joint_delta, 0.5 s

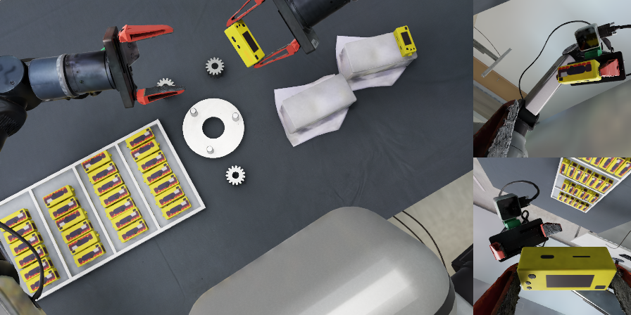R joints 52 119 -60 29 -43 126, 424 -147 377, 17 81 -56, -92 -7 -38, 60. L joints -33 166 -120 -87 69 -34, 470 -46 347, -43 -90 2, 61 -27 75, 86. Camera 217 8 919, 15 -10 -98, -55 -84 0

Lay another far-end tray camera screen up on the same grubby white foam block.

R503503500501497502487 L497499501505501498501
